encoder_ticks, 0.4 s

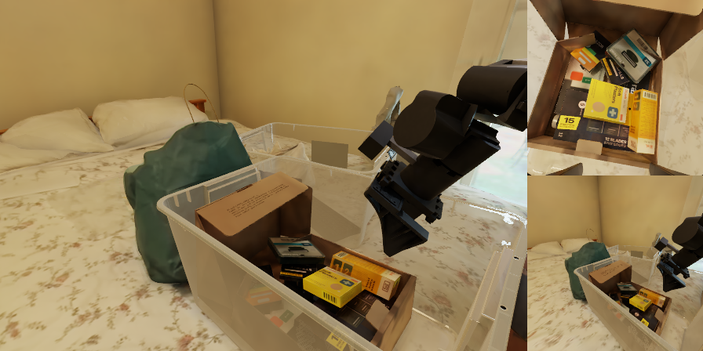R joints 61 111 105 -62 24 41, 240 352 165, 52 10 -85, 26 -97 4, 73. Camera 107 766 449, 67 -61 -42, -67 -74 0
2746,3312,3244,1339,2317,2519,73

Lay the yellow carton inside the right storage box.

2760,3335,3273,1342,2330,2543,74
